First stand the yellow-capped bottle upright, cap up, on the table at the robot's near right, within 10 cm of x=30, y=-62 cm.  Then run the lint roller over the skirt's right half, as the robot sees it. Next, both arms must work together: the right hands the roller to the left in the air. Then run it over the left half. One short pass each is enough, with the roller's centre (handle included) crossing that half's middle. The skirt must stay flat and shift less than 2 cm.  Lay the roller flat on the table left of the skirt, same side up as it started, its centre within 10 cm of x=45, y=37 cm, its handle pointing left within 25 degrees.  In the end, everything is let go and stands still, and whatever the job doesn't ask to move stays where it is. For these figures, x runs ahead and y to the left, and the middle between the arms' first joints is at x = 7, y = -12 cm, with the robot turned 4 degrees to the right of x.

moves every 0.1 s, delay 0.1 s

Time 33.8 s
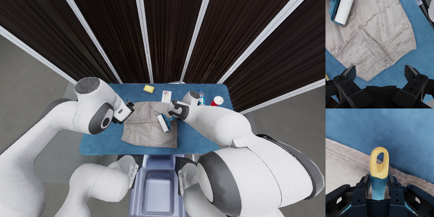C569 R527706308479597485546496411029e546559238 L443645294500600502435501424085e421557177

R457502484503503500490 L509509504503530501500
R458501483503503500490 L508508504503530500500
R459500483503503500490 L508508504503530500500
R459500482503503500490 L507508504503530500500
R459499482503503501490 L508508504503529501500
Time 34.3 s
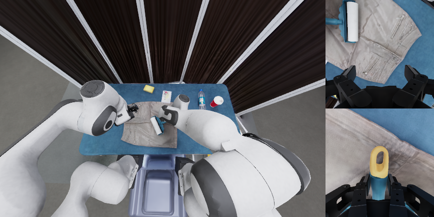C569 R512707303480597485546496411029e542559237 L446647295501600504412503452085e416557179

R459498482503503501490 L508507504504529501500
R459497482503503501490 L509507504504530501500
R466483486503503500490 L509507504504530501500
R472469489503503500490 L509508504503530501500
R481462500501497504490 L509508504503530500500
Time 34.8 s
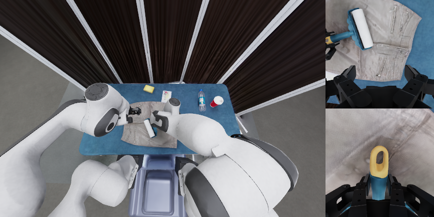C569 R498707297480597485545496411029e538559235 L449649295502600506401503486085e412557181

R488458508498490508490 L510508504503530500500
R494461517494485512490 L516512506503530500468
R498466526493481514490 L522516507504530501468
R500473529493481514490 L532521508503527501471
R498480528494483513490 L538526509502524501481
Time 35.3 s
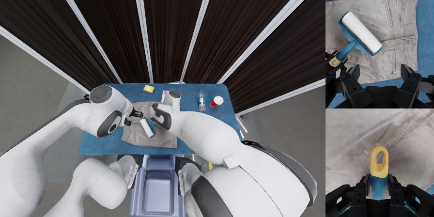C569 R495695300474594476557495418029e541557232 L454652296505600508402503521067e409557184

R494486526494484512490 L542529511502522502491
R491493519495488509490 L531523510501516501500
R490493519495487509490 L532523511501515501500
R491492519495487510490 L533522512501516501500
R492490521495486510490 L536521513501517500500
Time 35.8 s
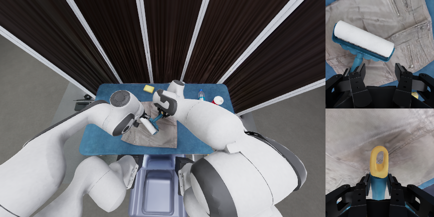C569 R496690307469589466569496428029e542560238 L466660297506599509409502541053e410553194

R494492519496489508490 L530517511501513500500
R494495514498492506490 L528515511500512500500
R494498509499495504490 L525513511500510500500
R494499504500496503490 L524511511500510499500
R494498502500497502490 L522510510500509499500
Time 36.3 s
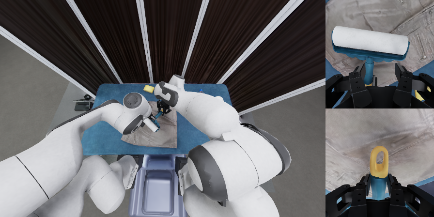C569 R495688312466584458576498435029e542563244 L476666299506599510418499557053e416550204

R495497502500497502490 L519509509500507499500
R495497502 L517508508499506499500
R496498501 L516507508499505499500
R497500500 L515507508500505499500
R498501500 L515507508500505499500
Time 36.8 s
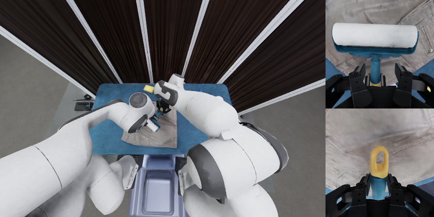C569 R494687312466584457578499437029e542564245 L481669301506599509422499563053e419550209

L514506507500505499500
L512505506500503499500
L510503506
L508502505
L507501505
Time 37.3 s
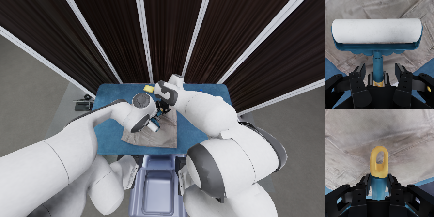C569 R494687312466584457578499437029e542564245 L483670301506599510424498565053e421549211

L507501505
L507501505
L506502504
L504502503
L502501502
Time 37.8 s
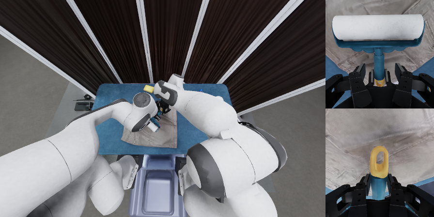C569 R493687312466584457578499437029e542564245 L484670302507599510425499566053e422549212

hold
hold
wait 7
L500506499
L501512499
L503522500
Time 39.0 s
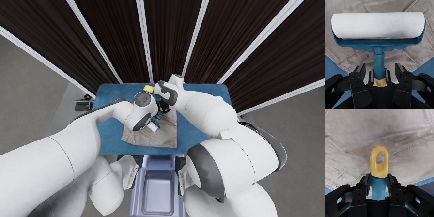C569 R493687312466584457578499437029e541564245 L485670303507599509425499566053e423549213

L503530500500499500500
L503533500
L502526500
L502523501
L501519502
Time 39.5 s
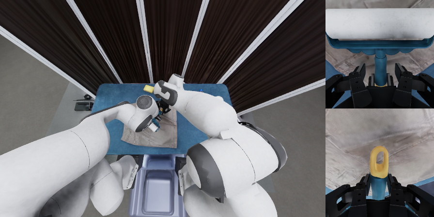C569 R493687312466584457578499437029e541564245 L486678303508599510424500565053e428549218

L501517502
L501516501
L501515501
L501514500
L501514500
